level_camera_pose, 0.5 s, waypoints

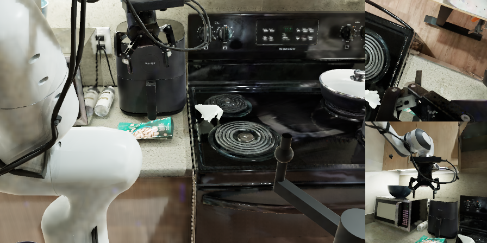R -84 362 865, 11 97 -21, -92 2 -40, 89. Camera 697, 0 51 86, 100 0 0
R479591466511597479408502460089

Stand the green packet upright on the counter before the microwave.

R467629502500600502402501479089
